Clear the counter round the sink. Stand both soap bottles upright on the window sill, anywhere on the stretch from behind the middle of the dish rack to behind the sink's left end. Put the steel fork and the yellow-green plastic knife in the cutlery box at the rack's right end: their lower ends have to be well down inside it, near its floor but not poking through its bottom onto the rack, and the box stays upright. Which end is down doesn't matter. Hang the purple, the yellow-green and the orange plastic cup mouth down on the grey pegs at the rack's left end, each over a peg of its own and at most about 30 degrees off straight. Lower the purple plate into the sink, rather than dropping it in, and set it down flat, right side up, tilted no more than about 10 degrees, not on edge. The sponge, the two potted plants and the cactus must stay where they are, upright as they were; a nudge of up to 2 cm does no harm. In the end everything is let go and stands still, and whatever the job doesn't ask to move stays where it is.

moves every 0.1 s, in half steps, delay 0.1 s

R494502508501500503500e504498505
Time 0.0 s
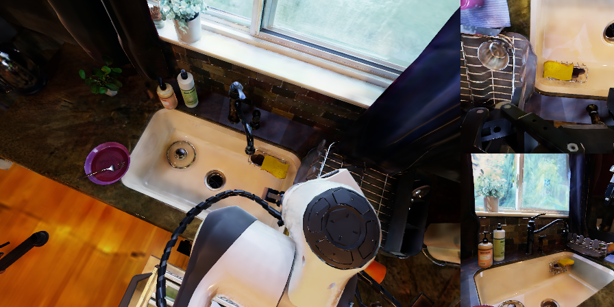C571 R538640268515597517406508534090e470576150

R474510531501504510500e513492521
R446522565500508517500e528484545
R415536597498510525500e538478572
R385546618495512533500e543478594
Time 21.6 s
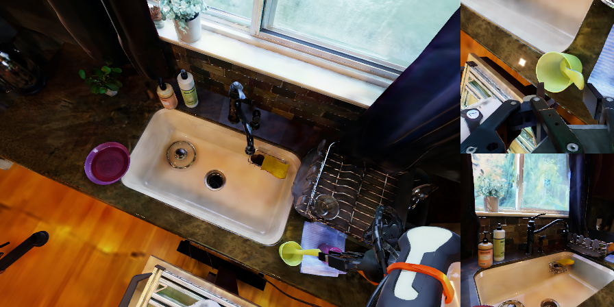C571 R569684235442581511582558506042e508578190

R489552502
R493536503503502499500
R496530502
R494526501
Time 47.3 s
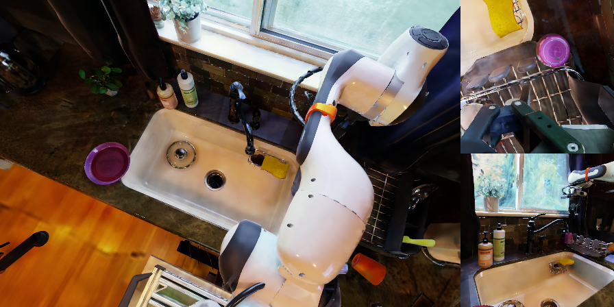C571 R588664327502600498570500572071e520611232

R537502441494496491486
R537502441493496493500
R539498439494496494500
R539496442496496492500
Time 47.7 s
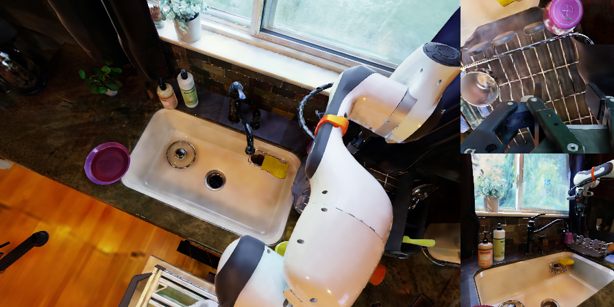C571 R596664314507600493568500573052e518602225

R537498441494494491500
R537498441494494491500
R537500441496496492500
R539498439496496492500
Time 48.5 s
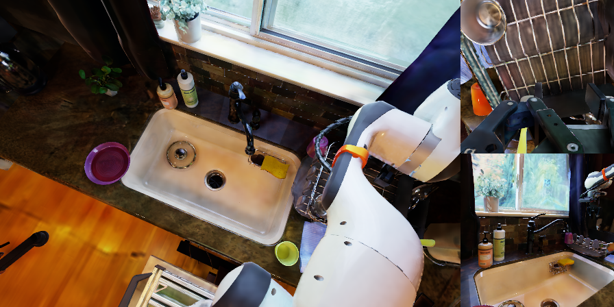C571 R613663290519597486563499577052e516592214

R539498439493496493500
R538498444494496491500
R537498445496494492500
R537498441496494492500
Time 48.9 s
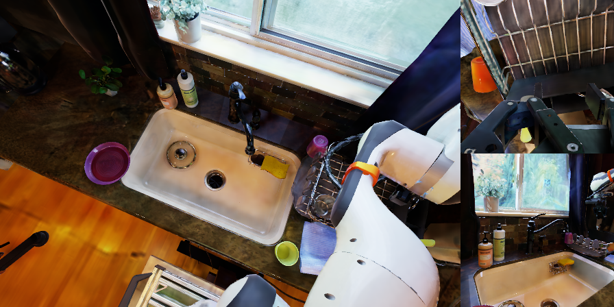C571 R621662277524595482561499579052e516589210

R539496439494496491500
R536500442494496491500
R536498442494494491500
R539498442496494492500
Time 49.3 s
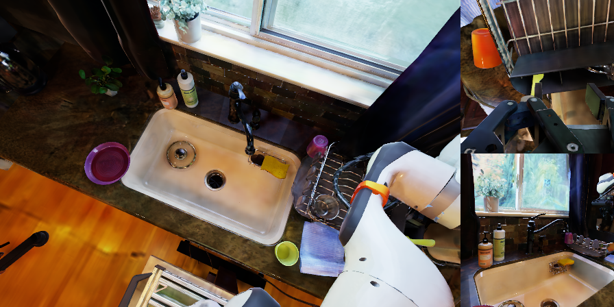C571 R630661265530593479558500581052e515586206

R537498441496496492500
R536498442493496493500
R536510447493494493500
R535524451494494494500
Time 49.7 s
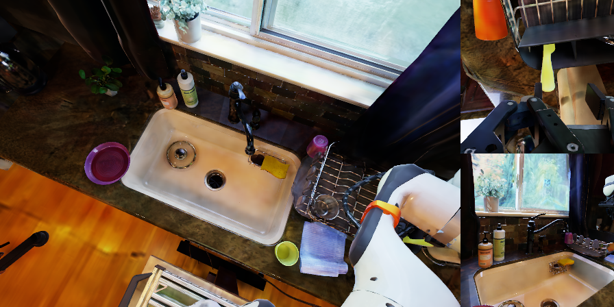C571 R638661252535591476556500583052e516585202

R529546464
R522552478
R511540495
R508532498
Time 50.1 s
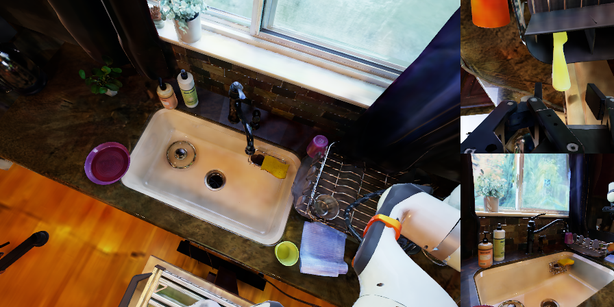C571 R643670245537590475554501584052e518586202

R507526497
R507532497
R507526497
R503518499
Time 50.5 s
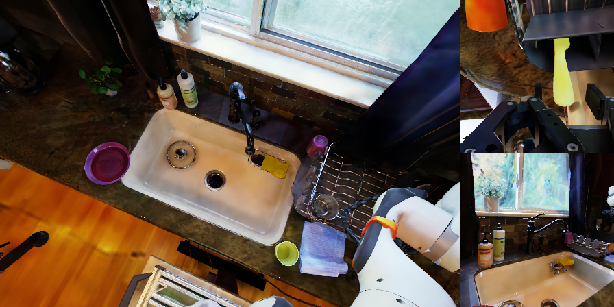C571 R645676244537590475554501584052e520588202

R504514498
R506514499
R507514497
R506514499
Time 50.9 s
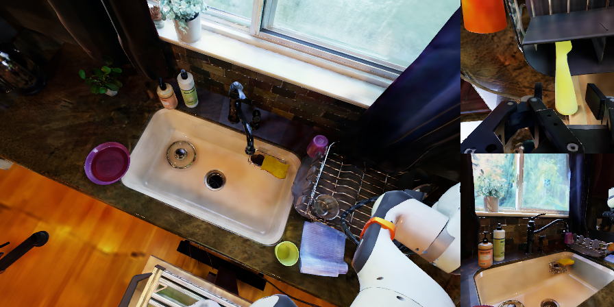C571 R645679244537590475554501584052e521588203

R504512501
R503508502
R502502501
hold
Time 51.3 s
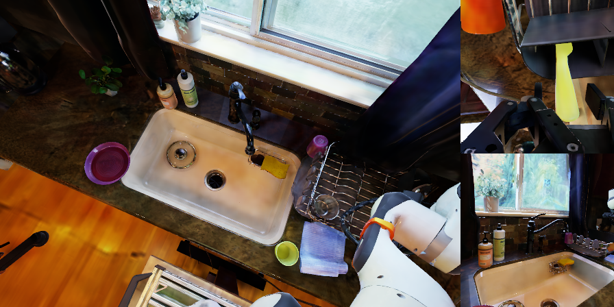C571 R646681244537590475554501584052e521589203

hold
hold
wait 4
R500500500501500498460
R500500500501500498460
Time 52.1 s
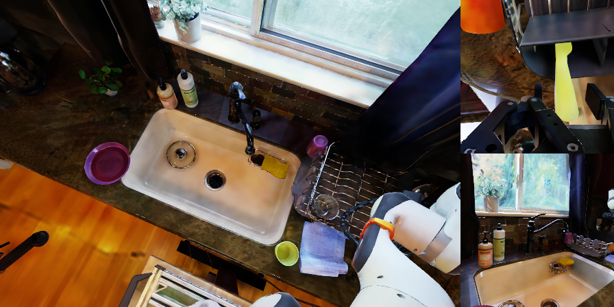C571 R646681244538589475554500584051e521589203

R498500499500500500460
R498498499500500500462
R500498500500500500473
R500500500500500500479
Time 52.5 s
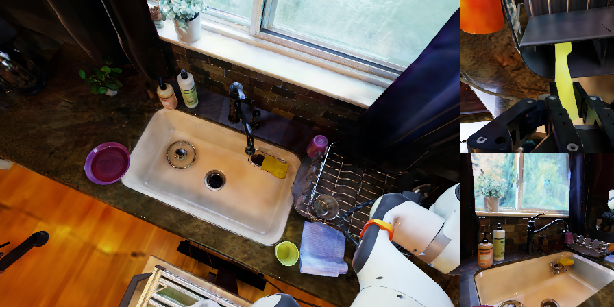C571 R646680244538589475554500584022e521589203

R500500500500500500479
R500500500500500500479
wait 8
R500488500
R500476500
R501470498501500503490
R502476497503500507490
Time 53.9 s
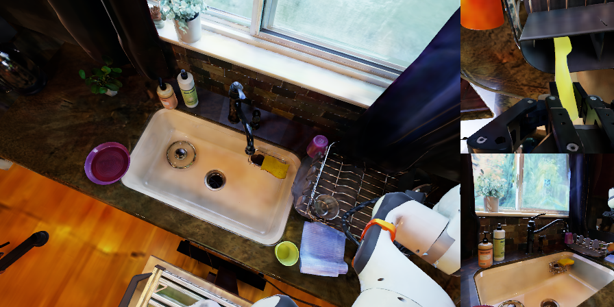C571 R647677244538589476554500584022e521589202

R515494496510500517490
R522506493514500522490
R523510494512500518490
R516508498508500513490
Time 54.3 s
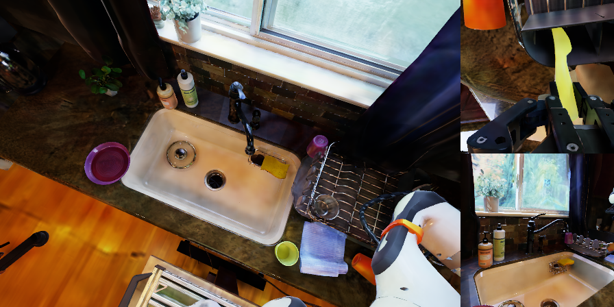C571 R650676242528594482554500584022e525590202

R508504503508500513490
R514504497507500514490
R515504496507500512490
R506510502504500508490
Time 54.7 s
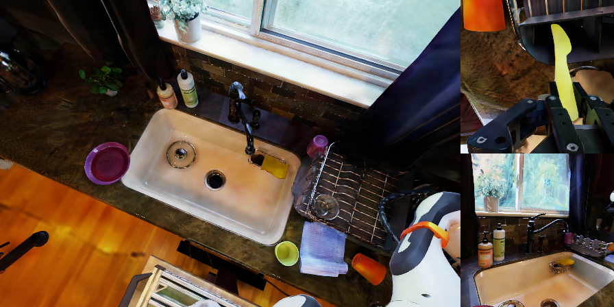C571 R652677241520597487555500584022e529594201

R503512502
R500510500
R502506501
hold
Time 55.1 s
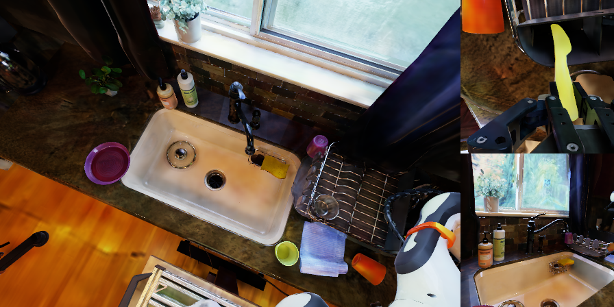C571 R652679241518598488554501584022e531596201

hold
hold
R502500501502500501525
R502500501502500501525
R500500500502500501525
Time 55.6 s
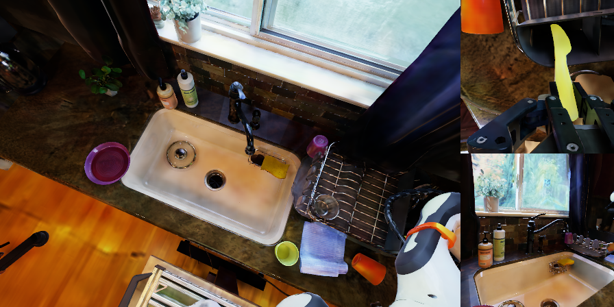C571 R653679241518598488554500584027e532596201

R498502499500500500515
R499500502500500500505
hold
hold
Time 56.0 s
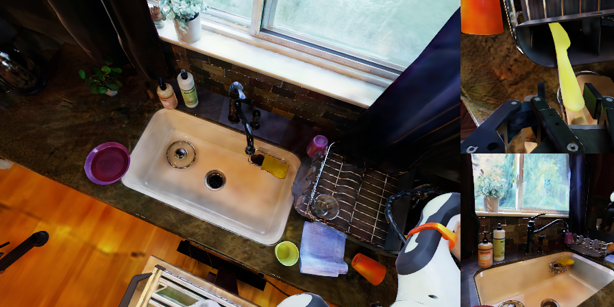C571 R653679241517598489554500584047e531596201

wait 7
R494478501
R491456503
R483438503500500500530
R478442500499500502530
R462446491500500500527
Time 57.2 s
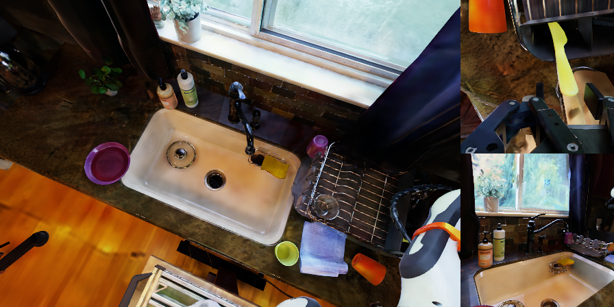C571 R650669242518598489555500584054e528593200

R447440481500500500517
R442446478500500500507
R450458481
R478486493
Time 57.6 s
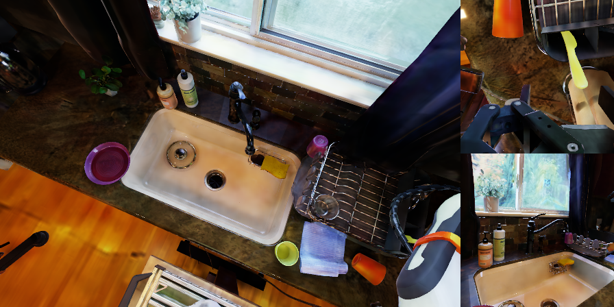C571 R640657238517598488555500584077e520585196

R496498499
R504504501
R504502501
hold
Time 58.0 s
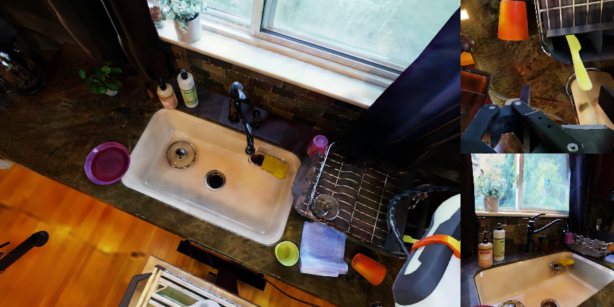C571 R638656238517598488555501584077e518584195

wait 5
R501502498e500500500
R505504489496494499500e498498499
R508508477488486497500e497498498
R512512465481480492500e492494494
R512516457477476492500e488492492
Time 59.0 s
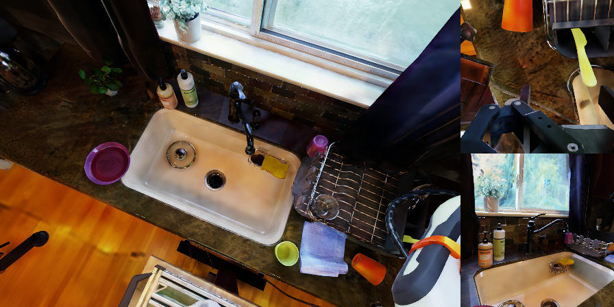C571 R640657234520597484549505587077e518584195

R514516451472470491500e487490491
R517516446467464492500e488492492
R516516448463458494500e487490491
R515516450460452495500e485490490
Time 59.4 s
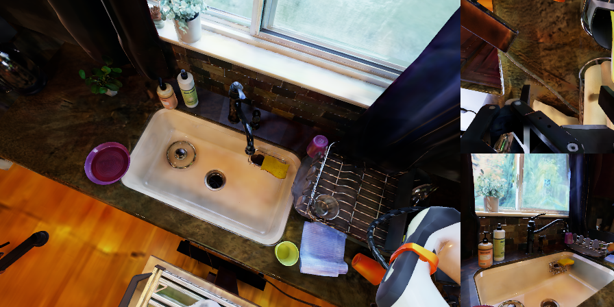C571 R644661224531590469527523594077e516582194

R513516456456448497500e482488488
R507520461455444499500e480488487
R503522471453440502500e480488487
R498524482451434505500e478488485
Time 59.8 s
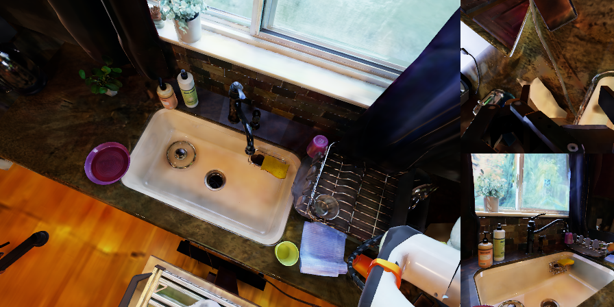C571 R647665216547577457490553584077e513581192

R491530489449434507500e480488487
R481538499450432510500e480488487
R469544506451432513500e478488485
R461550512451432515500e478488485
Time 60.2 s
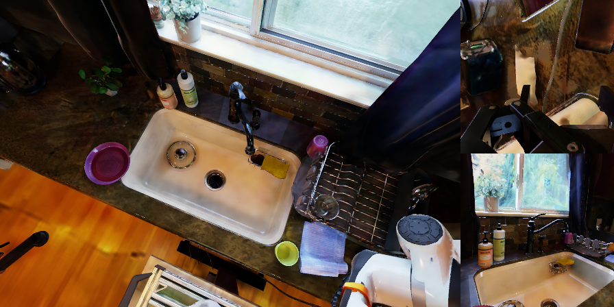C571 R645672215564565458451576543077e510579190

R450554517453432516500e480490487
R442560519456434516500e480490487
R433560517457436517500e480490487
R429562515461440519500e482492488
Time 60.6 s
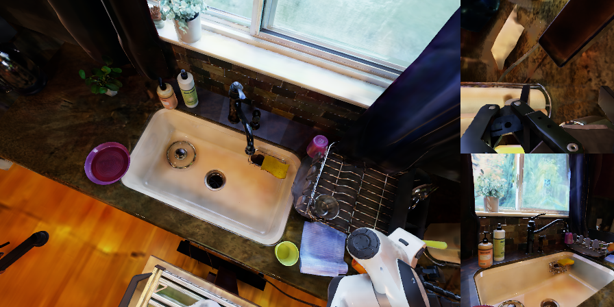C571 R634684219574561471434574485077e506577188

R428558514464444517500e483494489
R428554510468450515500e485494490
R429550505474456514500e485494490
R436542505477462513500e488496492
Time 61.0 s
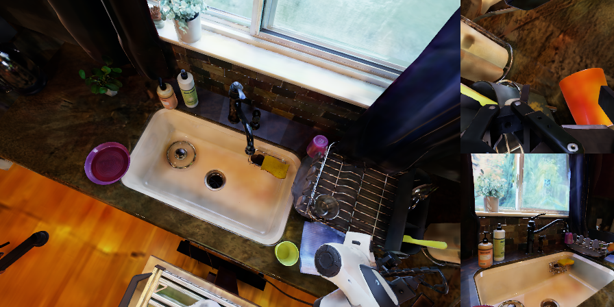C571 R619697222575564485440556442077e504576186

R448532501482468509500e490496493
R462522499488478507500e492496494
R478510500493488503500e493498496
R491502499e497498498
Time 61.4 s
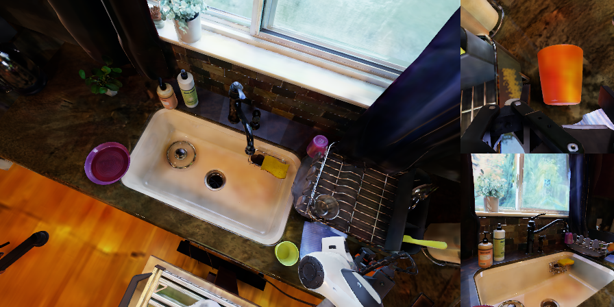C571 R610704223573568492451544425077e502575185

hold
hold
hold
hold
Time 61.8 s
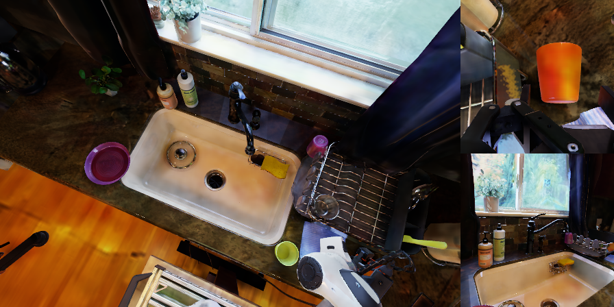C571 R609704223573568492452543424077e502575185

hold
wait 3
R511522502
R521544502
R531564504
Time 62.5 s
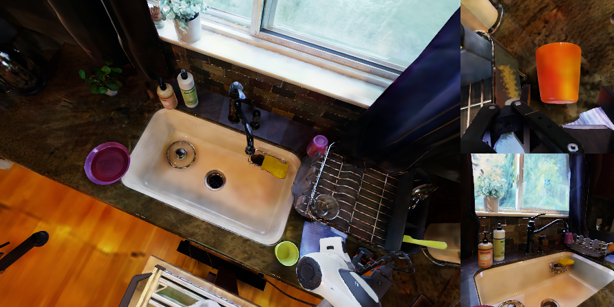C571 R610706223573568492452543424077e504576186

R533558505
R521532505
R521522502
R522520500
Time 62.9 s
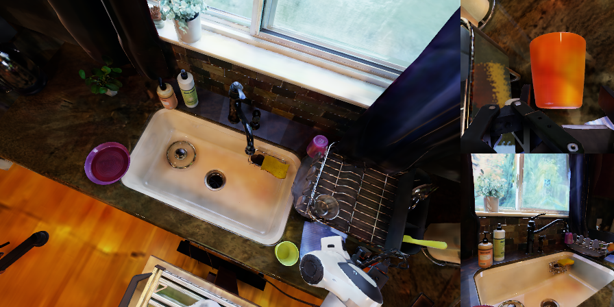C571 R615715223573568492452543424077e514581191

R524526500
R521524502
R511510502
R510508499
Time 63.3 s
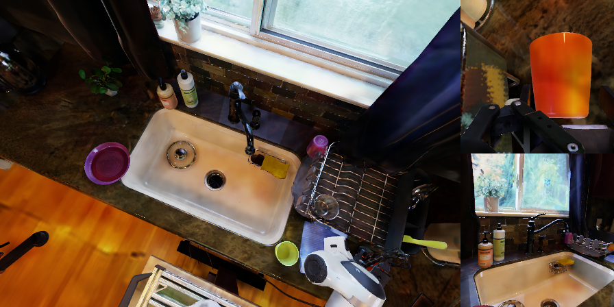C571 R619719223573568492452543424077e518583192

R510510499
R513514499
R512514501
R512512501
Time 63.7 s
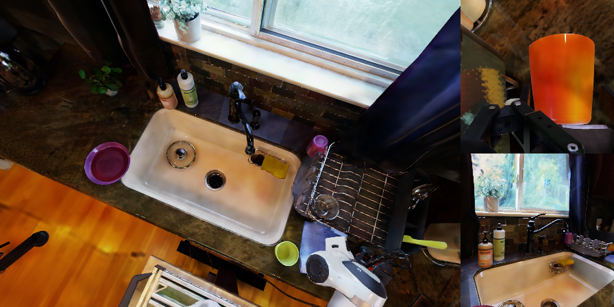C571 R621721223573568492452543424077e520585193

R512510501
R506508502
R502504501
hold
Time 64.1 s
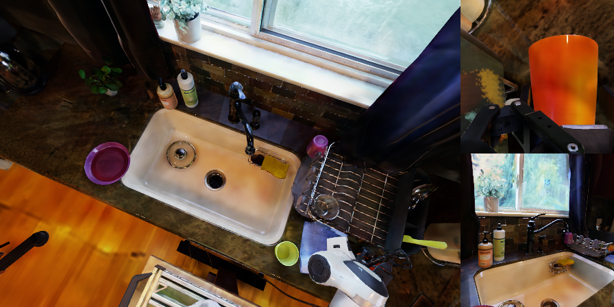C571 R622722223573568492452543424077e522586193

hold
hold
R500502500501498503460
R500500500501500503460
R503500499500500500460
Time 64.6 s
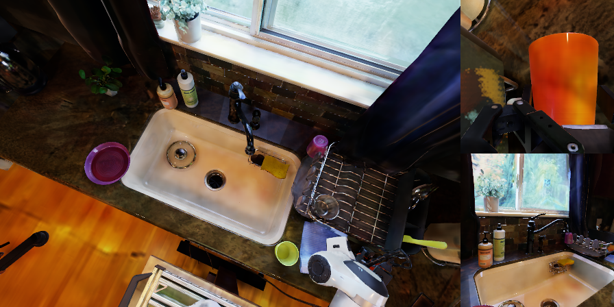C571 R622723223573568492452543424069e522586193

R500500500500500500460
R499502502500500500460
R500500500500500500460
R496478492
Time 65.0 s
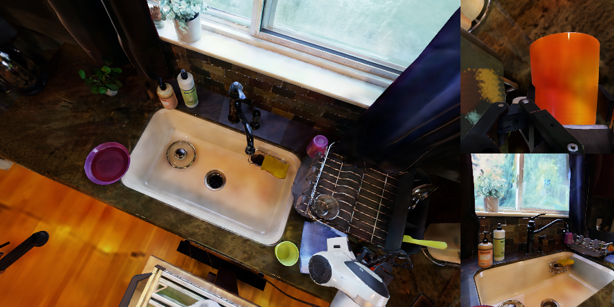C571 R622723223573568492452543424065e521585193

R491458484
R486440481
R482442483
R471432500
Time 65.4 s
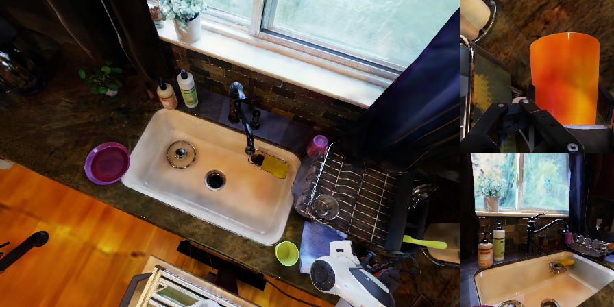C571 R621714220573568493452544424065e515581190

R459418514
R448400527
R445400528
R447400529
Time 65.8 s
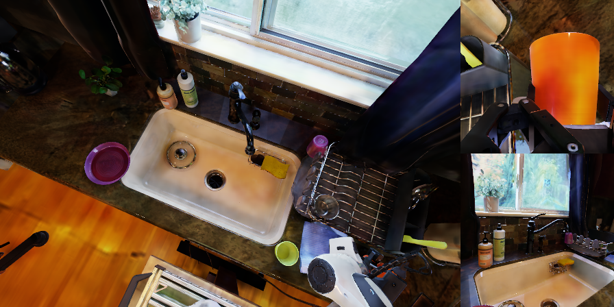C571 R613696224573568493452544424065e499575183

R447400532
R450414527
R457426521
R477464509
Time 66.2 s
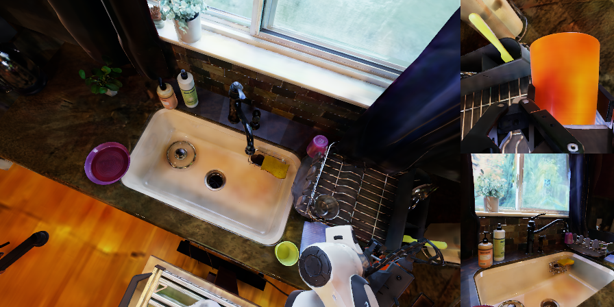C571 R603677231573568493452544424065e482572175

R492488502
R502508497
hold
hold
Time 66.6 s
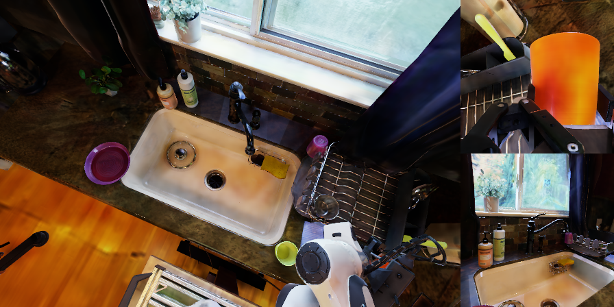C571 R601674232573568492451543424065e478572173

hold
hold
R494498516509506504490
R486496532520512506490
R479492549528514509490
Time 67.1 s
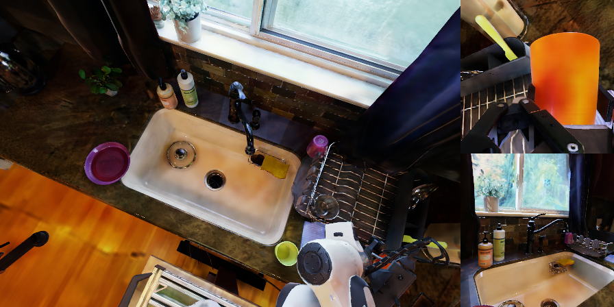C571 R601674233572569494449546428065e478572173

R477492552531518511490
R479492553533518512490
R479492553533518512490
R478494555534518511490
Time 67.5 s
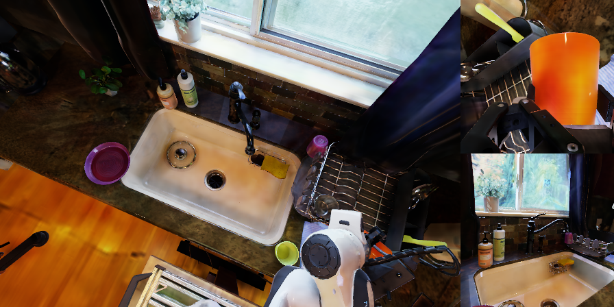C571 R596672244566575502437557447065e478572172

R479494553534518511490
R478494555531518511490
R478494555531518511490
R478492555533518512490
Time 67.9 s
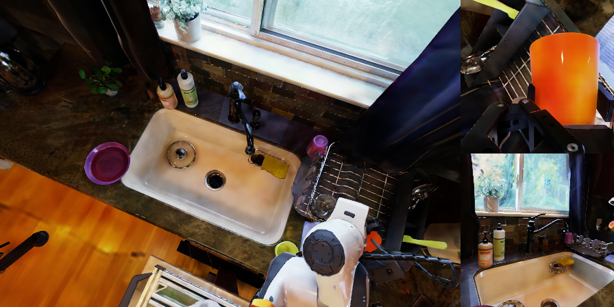C571 R592670255561578512427562472065e479572173

R479492553534518511490
R479494553534518511490
R478494555532518510490
R478494555531518511490
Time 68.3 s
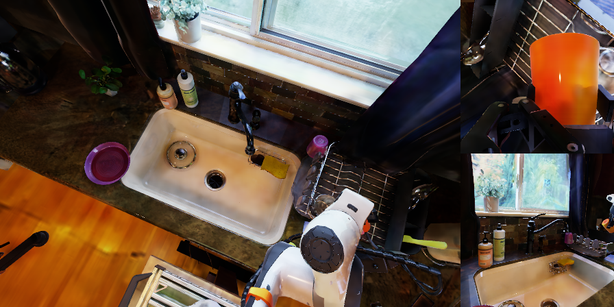C571 R587669266557578524420560498065e480572174

R479492553533518512490
R478492555534518511490
R478494555534518511490
R480494554532518510490
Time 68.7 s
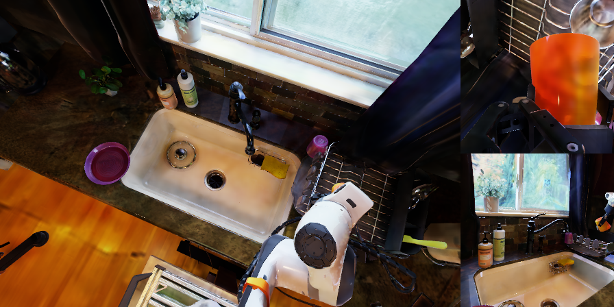C571 R583667278555576535416550523065e481572177

R480492554532518510490
R480492554532520510490
R480490554532520510490
R486492546527516506490
